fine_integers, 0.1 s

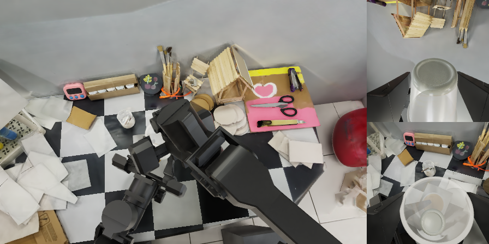R 333 31 239, 56 43 -71, 42 -88 -21, 73. L 311 34 181, 85 -53 0, 53 84 -9, 55. Camera 149 4 750, 37 -5 -93, -13 -99 0
33279,3113,23912,-25720,-4686,-9611,7338,31119,3395,18059,3761,15507,-5071,5461

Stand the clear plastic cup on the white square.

33272,3082,23820,-25778,-4700,-9597,7186,31068,3414,18069,3758,15502,-5054,6790
